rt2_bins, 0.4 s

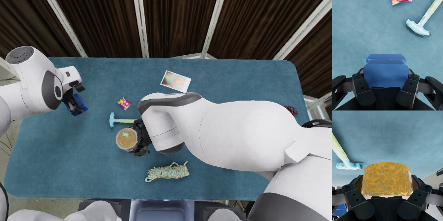R 309 149 90, -11 76 -65, -99 -14 1, 79. L 437 384 129, -1 -2 -100, -82 -57 2, 60. Camera 153 -2 864, 36 1 -93, 6 -100 1

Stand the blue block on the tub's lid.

0 120 146 88 128 128 127 137 128 128 128 128 128 128 196
